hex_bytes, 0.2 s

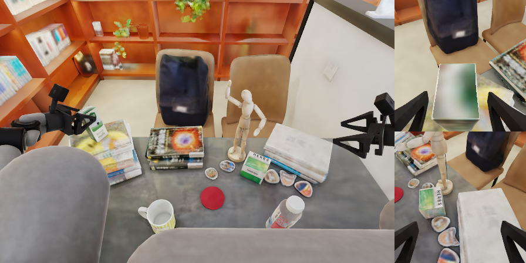R 422 406 390, -67 50 56, 64 0 77, 89. L -382 452 507, 44 47 77, 87 1 -50, 64. Base. Camera 674, 0 72 69, 100 -1 0

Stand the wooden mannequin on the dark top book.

80080080080080080002D8507DE64081381480744F8008007FC
